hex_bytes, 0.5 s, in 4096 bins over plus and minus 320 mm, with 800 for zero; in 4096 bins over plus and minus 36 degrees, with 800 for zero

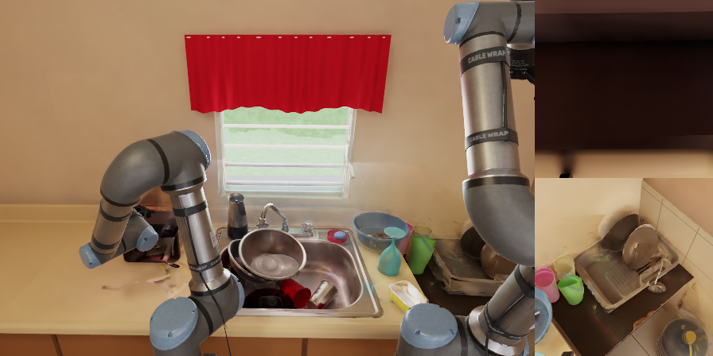R 644 163 917, 38 82 43, 75 0 -66, 87. L -481 807 1159, 1 86 50, 100 0 -2, 87. Camera 875, 0 40 92, 100 0 0

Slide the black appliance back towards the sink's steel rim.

80080080080080080000D89D81E85D800800800014
